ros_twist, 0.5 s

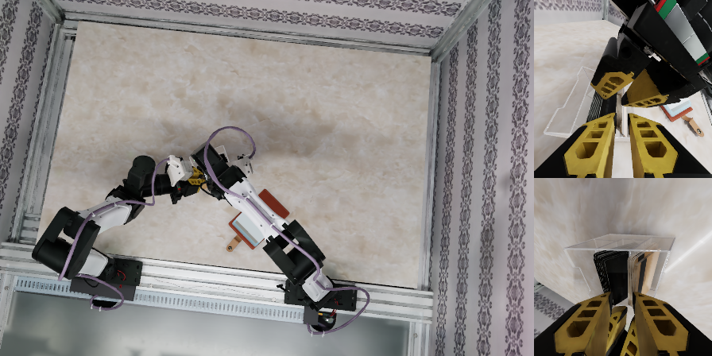R 299 36 73, 23 32 -92, -86 -38 -35, 24. L 278 66 73, 31 -85 -42, -86 -44 25, 13. Camera 55 -150 1451, 18 2 -98, 11 -99 0

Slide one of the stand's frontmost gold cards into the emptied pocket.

right_twist: {linear: {x: -0.004, y: -0.006, z: -0.002}, angular: {x: 0.00, y: 0.00, z: 0.00}}
right_gripper: {position: 0.024}
left_twist: {linear: {x: 0.000, y: 0.000, z: 0.000}, angular: {x: -0.01, y: 0.00, z: 0.00}}
left_gripper: {position: 0.014}
